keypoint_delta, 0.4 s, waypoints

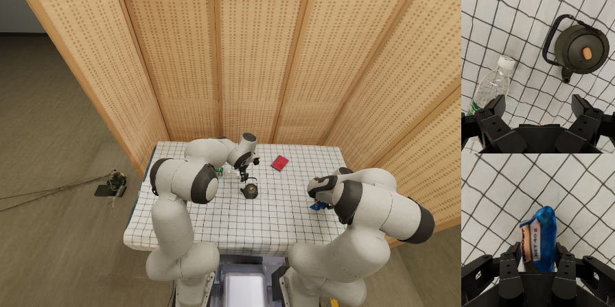R 521 1074 481, 0 100 0, 56 0 -83, 42. L 55 1019 640, -12 99 -2, 38 3 -92, 85. Camera 1153, 0 79 62, 100 0 0

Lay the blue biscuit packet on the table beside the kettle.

R397500547519500509484500492 L429513558425492506515496513
